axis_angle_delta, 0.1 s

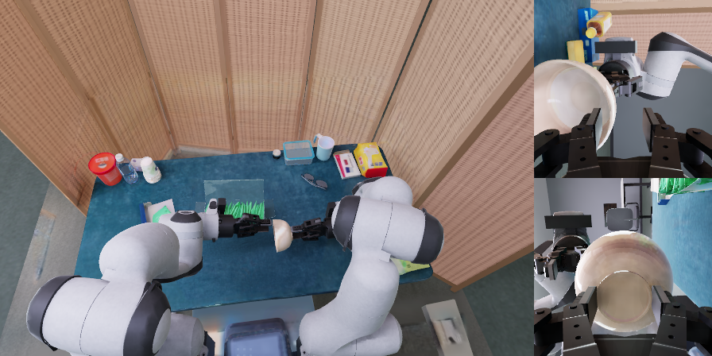R 343 -147 204, -11 99 -5, -2 -6 -100, 46. L 337 -38 275, 10 -97 -20, 3 -20 98, 36. Camera -126 -22 1228, 57 -2 -82, -2 -100 2

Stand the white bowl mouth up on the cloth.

right position: 0.7 1.0 0.5; rotation: 0.90 -0.39 -0.17 2.4; gripper: 0.6
left position: 0.4 -1.0 -1.0; rotation: -0.68 0.02 0.73 0.6; gripper: 3.6
